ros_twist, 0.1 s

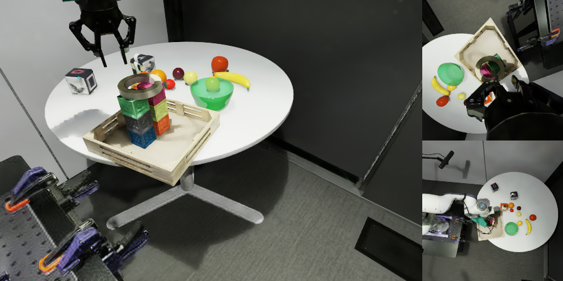R 462 107 254, 0 0 -100, -91 42 0, 43. Camera 190 -440 483, 57 50 -65, 65 -76 -1

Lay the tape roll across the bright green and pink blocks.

finished: true
